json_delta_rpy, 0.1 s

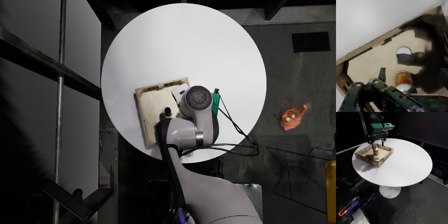R 553 82 127, 0 0 -100, -97 24 0, 87. Camera 453 158 910, 14 0 -99, 1 -100 0

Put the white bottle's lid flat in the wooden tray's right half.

{"done": true}
